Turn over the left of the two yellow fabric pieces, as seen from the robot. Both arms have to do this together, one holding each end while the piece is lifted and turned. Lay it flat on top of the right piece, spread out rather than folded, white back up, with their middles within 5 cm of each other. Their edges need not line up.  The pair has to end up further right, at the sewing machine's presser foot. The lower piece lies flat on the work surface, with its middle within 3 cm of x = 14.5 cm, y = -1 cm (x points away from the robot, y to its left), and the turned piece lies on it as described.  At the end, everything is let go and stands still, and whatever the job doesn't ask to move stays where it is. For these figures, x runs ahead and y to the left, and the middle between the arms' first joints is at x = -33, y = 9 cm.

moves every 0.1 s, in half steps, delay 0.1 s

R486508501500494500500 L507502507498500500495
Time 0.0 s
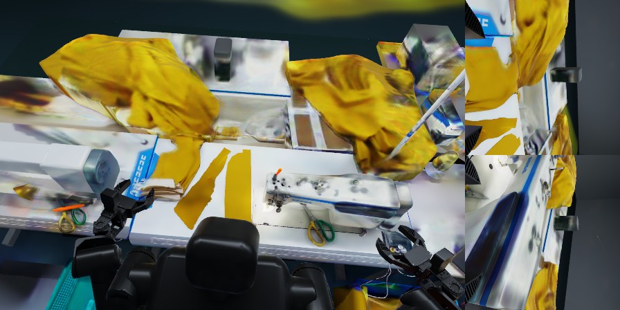C557 R632738329458525587590498544094e588755237 L418742373533527590594500466095e414764249

R474514501498490498500 L514504511498502500495
R443532501496478499483e497484466 L532502526496504503483
R419544502495468497483e498478458 L542508537493504505485e449498553
R398564500493458497469 L559506550491506506472e445500580
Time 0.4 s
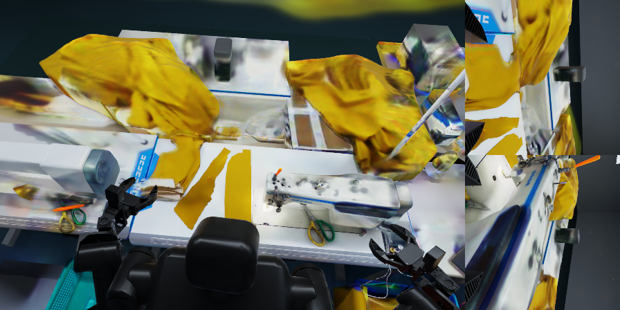C557 R624742329449526582584497554088e587754235 L422743376533530589594500465085e411764254

R382568501493452497477 L563512553487508507479
R378570502493452497469e510480480 L569508558489508506469
R376568502493452497479e522472479 L569506560491508506478
R376568500493452493473 L573510559491510504473e496494613
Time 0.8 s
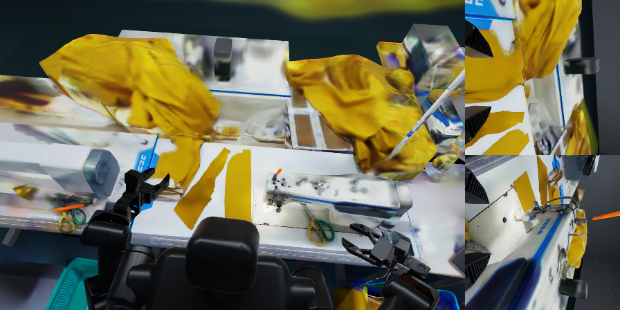C557 R601754329426530560562497578054e587751231 L433746387534540585593501462054e404765274

R374562503498452492482 L571512559489508504482e501488608
R369544508508454488484 L563522561487508507484
R366532512515456483491e533482510 L563524563489508506491
R364520515524458479495e541474510 L563534561487508507494
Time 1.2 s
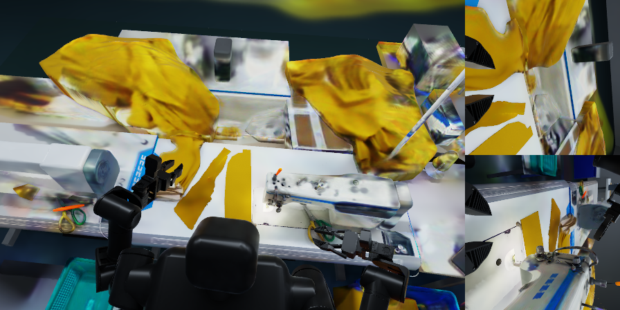C557 R576765331414536535534491594030e590751233 L446750399537548580591501458031e405763294

R361518509526458477500 L565540560487508507500
R360514512528460478500 L561542563487508507500
R360506516530460478500 L563540563487508507500
R365508517530460476500e527508566 L561540561487506507500
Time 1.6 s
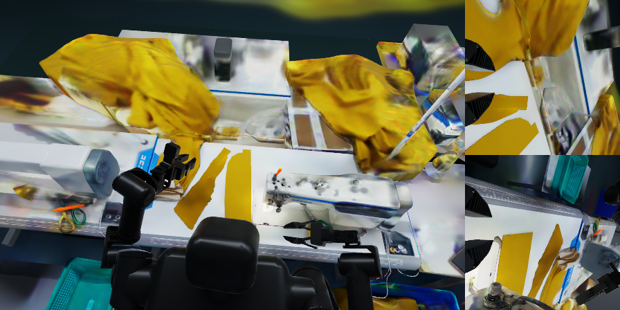C557 R549770334414547518504470595027e595749238 L458758411538557573588501453027e408759309

R369508518532460475500e526510578 L559538560489506506500e509462566
R391510518531462473500 L549534551491506506500e501460555
R406508521531464471500 L533534544491504506500
R429510524532470467500 L529528533493504505500
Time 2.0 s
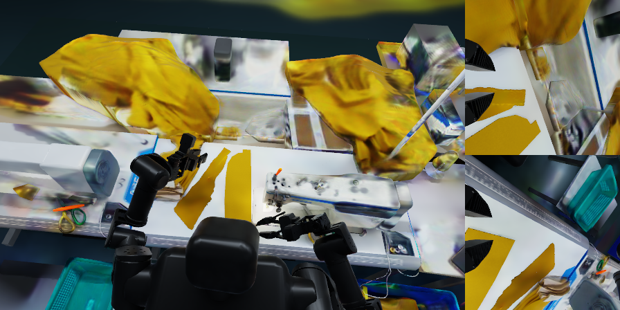C557 R525773338421561508472453584027e599752253 L469766422538564567586501450027e411753320

R446510525532472467500 L526524527495504503500
R456512527532472465500 L521522524495502503500
R459512529534472465500 L519524523495502503500e497474525
R456510527534474465500 L521522522496502501500e493472524
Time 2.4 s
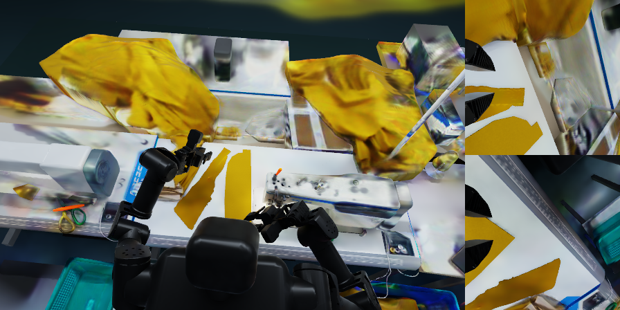C557 R516776344437577510445446564027e598754270 L474771427538567563585501448027e413749326

R456512527532474465500 L511524526495502503500
R454512527532472465500 L517524523495502503500
R457514529532474465500e477494580 L517522523496502503500
R458514527532474465500e477490578 L518524521496502503500
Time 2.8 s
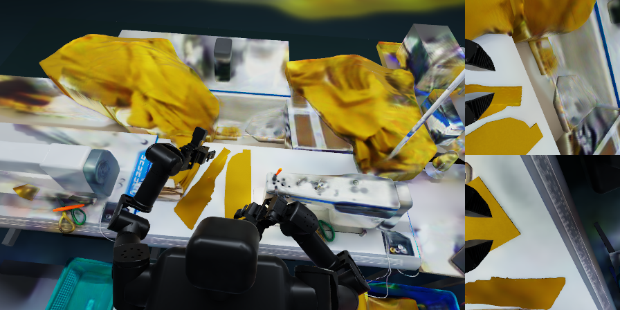C557 R508779350456587520422452539027e593755284 L477776432538570560584500446027e414744331

R461514528531474463500 L517524523495502503500
R459514529531474463500 L521522522495504503500
R457516529531474463500 L519520523
R462514524528476468500e467484562 L516520521496502503500
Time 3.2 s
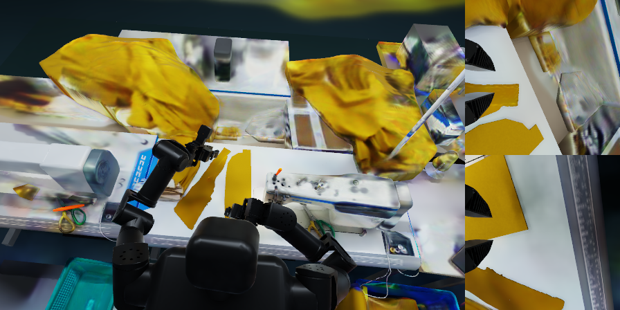C557 R500782357475590535406468514027e587754298 L480780436538573557583500445027e417741335

R467512521523478473500e474478556 L514520518e514478520
R479508516517486480500 L509510515
R485508509511492486500 L502508510498500502500
R495504503505496493500 L501504506
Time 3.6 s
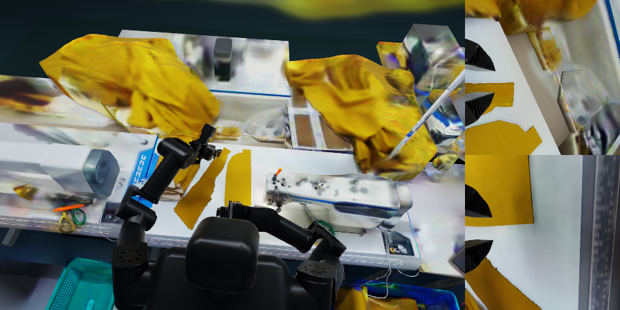C557 R494784361485587546401484499027e581752307 L483784439538574556583500444027e420738337

Re504490509 L504500501
Re507492507
hold
hold
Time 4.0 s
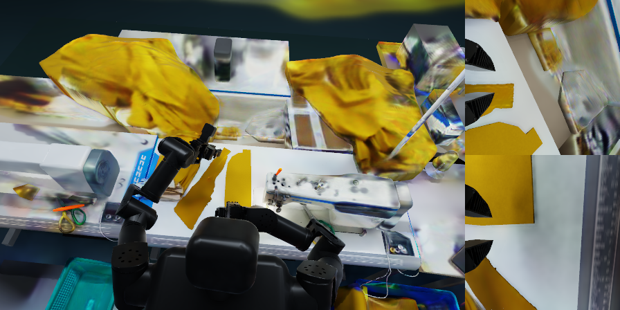C557 R494784361486587547401486497027e581751309 L483784440537574555583500444027e420738338

hold
R502514500 L502510500
R502524500 L500522500
R506534499 L499536496
R504534499 L499542496
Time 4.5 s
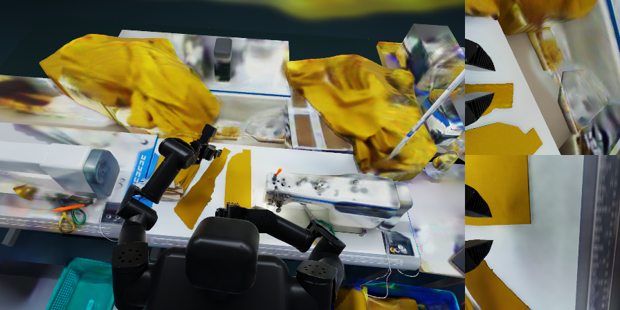C557 R494787361486587547401486497027e581751308 L483786440538574556583500444027e420738337

R504526499500498498494e510494500 L497532496498498500495
R502516498500498498494e511490506 L498520498498498500495
R502508502500500500482 L500508500500500500482
R502506502500500500485 L500504500500500500484
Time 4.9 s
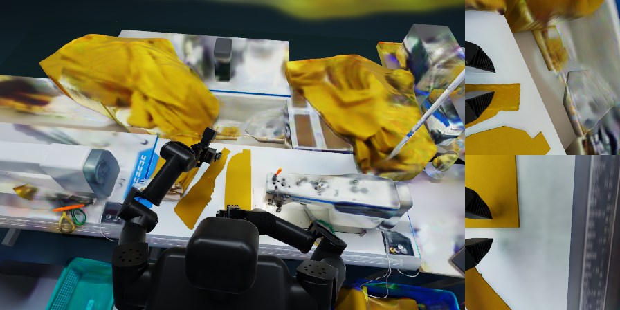C557 R494791361486587547401486496021e583751308 L483791440537574556583500445021e421740337

R502506502500502500482 L500504498500500500481
R502504502500502500490 L498504498500500500490
R502504500500500500492 L498502500500500500491
R500502500500500500492 L498502500500500500491
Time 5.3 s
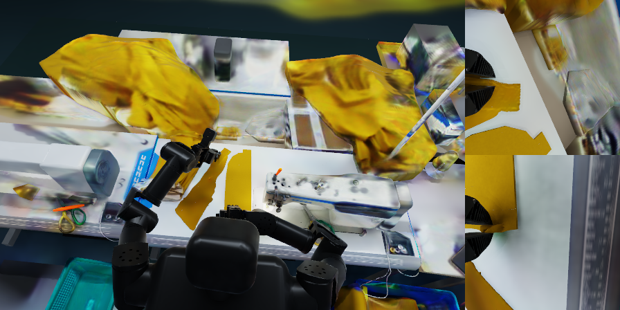C557 R494792361486587547401486496008e583751307 L484791440537574556583500444010e421740336

R502502500500500498492 L498502500500500500491
hold
hold
R502500498 L498500498500498500491
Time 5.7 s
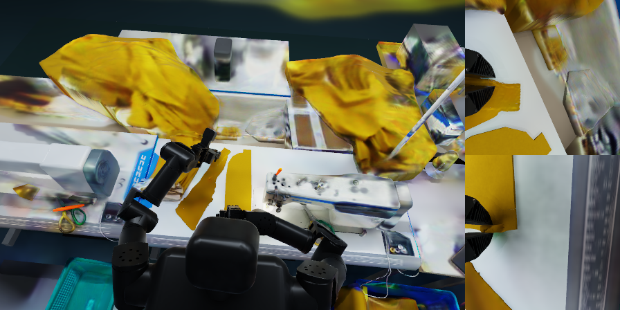C557 R495792361486587547401486496008e583751307 L483791440537574556583500444010e421740336

R505500497 L498500498500496500491
R515498491500502500492 L497500496500492500491
R520500486 L497498495500488500491
R523500481500504500492 L496498493498484498491
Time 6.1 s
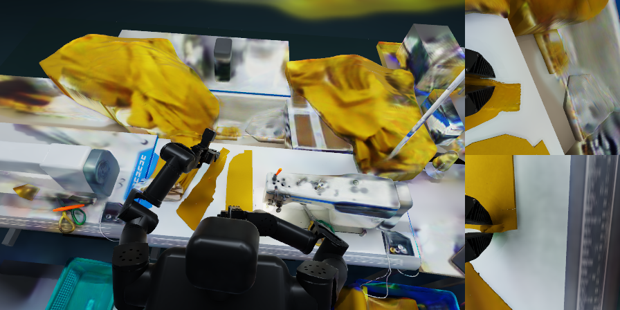C557 R496792360486587547401486497008e584751307 L482791440535574557585501447010e421741336

R525498481 L496498493500484498491
R525498481500504500492e530490486 L496498493500484498491
R525498483 L495500493500484500491
R525498481500504500492 L495498493500482500491
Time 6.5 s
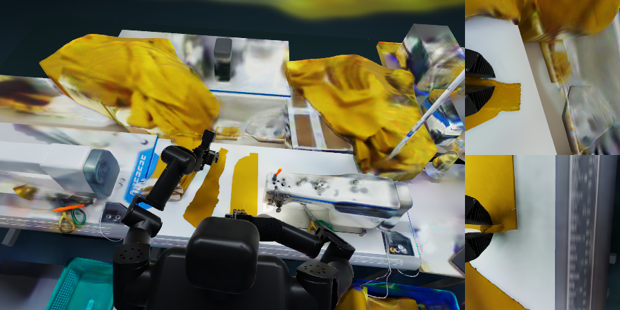C557 R501792356488587548401487500008e589750303 L481791438528574561591500458010e424745333

R525498481 L496500493500482498491
R523498481500504502492 L496500493500484498491e503508493
R522498486 L495500493500486498491e497504496
R514498487 L491500498500490502491
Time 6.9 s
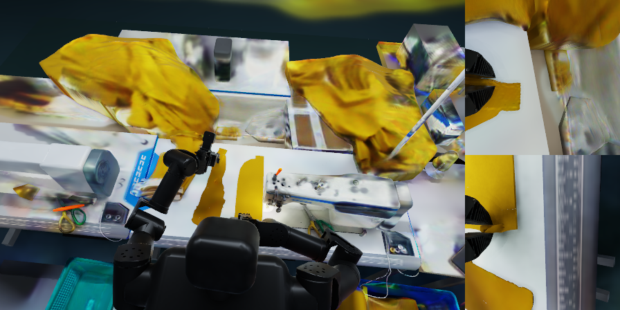C557 R506792353489587548401486502008e594749300 L480791437521574564595500469010e427748331

R511498494500502500492 L495500497500494500491
R504498497
Re505492505
Re505492505
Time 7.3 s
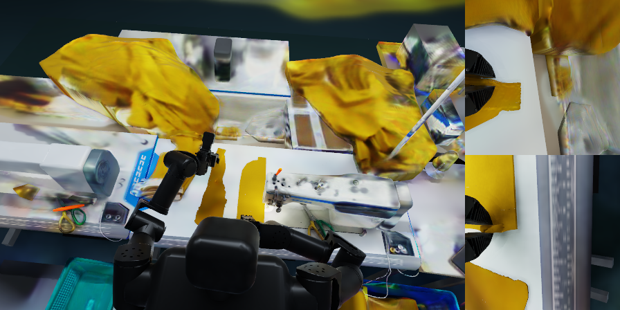C557 R508792351489587548401486503008e596748298 L479791437519574564596500472010e427749331

hold
hold
hold
hold
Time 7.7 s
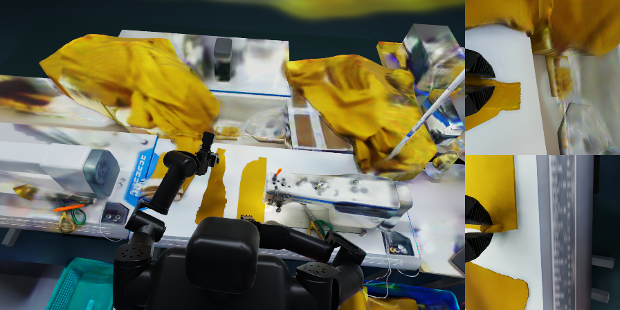C557 R508792351489587548401486503008e596747299 L479791437518574564596500472009e427749331

hold
hold
hold
hold
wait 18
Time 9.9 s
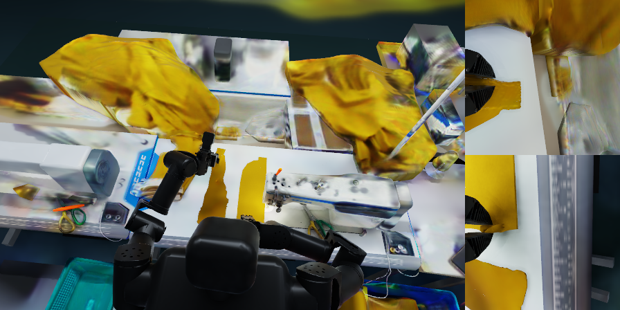C557 R508791351489587548401486503008e596747299 L479791437518574564596500472009e427749330

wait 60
R500500500500500500507
hold
R500498500500500500514
R500498500500500500508
R498488500500500500514
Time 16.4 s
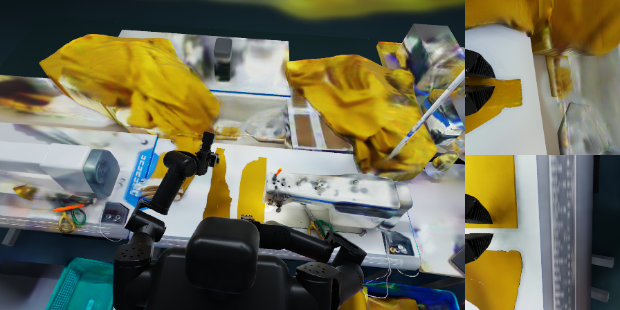C557 R508791351489587548401486503013e596747299 L479791437518574564596500472009e427749330

R496478501500500500509
R479464508500500502508
R467456511
R440468518498500509500e458500547
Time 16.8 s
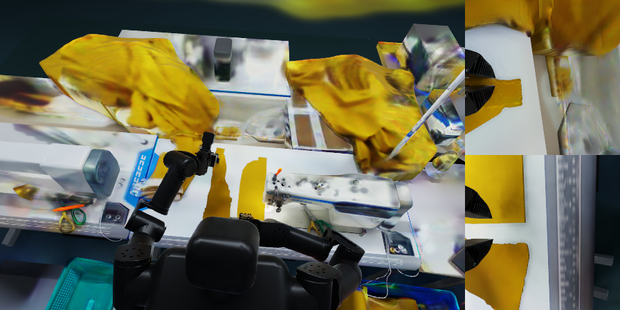C557 R505787351489587547401486503025e593747302 L479791437518574564596500472009e427749330

R423484521494500511500e447504549
R407498523492500512500
R401504524491500514500
R402506521491500514500
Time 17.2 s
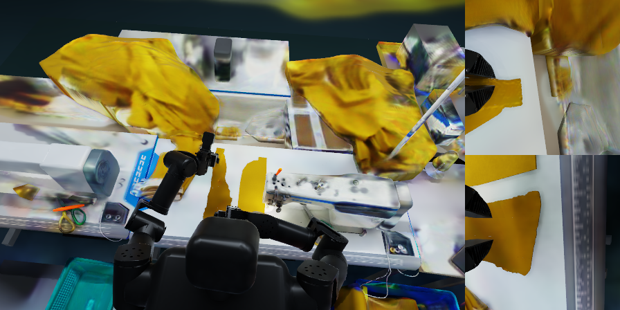C557 R489783355481588544403478503026e582749310 L479791437518574564596500472009e427749330

R407506523491500514500
R430504516494500509500
R456504513495502505500e472488524
R479502506e491486518
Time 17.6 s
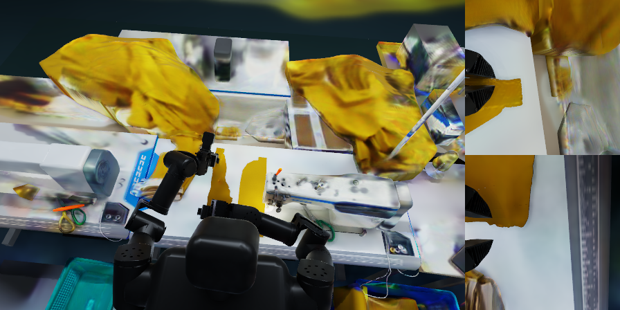C557 R473784359474588539405470505026e570751315 L479791437518574564596500472009e427749330

R495502505
hold
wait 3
R504512499500498500500
R508522500
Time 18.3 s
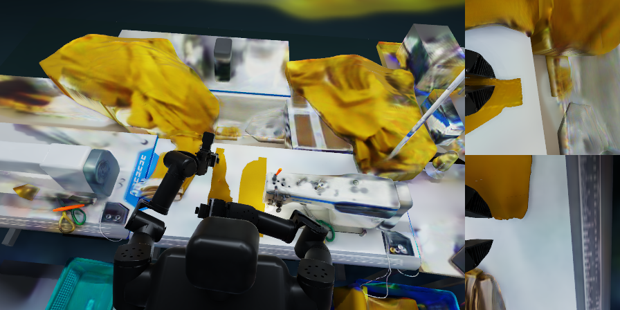C557 R471785360473589538405469505026e569749317 L479791437518574564596500472009e427749330

R510534500500498500500
R508538498
R505528497500498498495
R502516498500498498495e505494505
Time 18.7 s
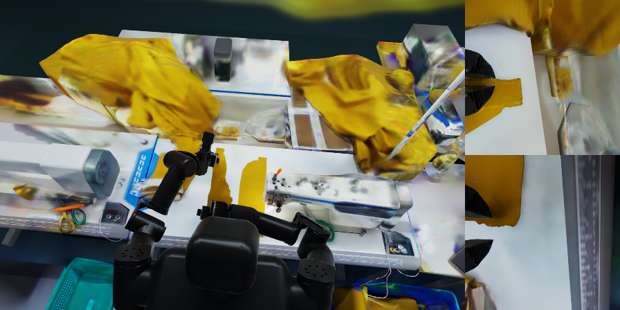C557 R472790360472588538405469504025e571750316 L479791437518574564596500472009e427749330

R500508500500500500482e505492507
R502506502500500500485
R502504500500500500482
R500502500500500500490
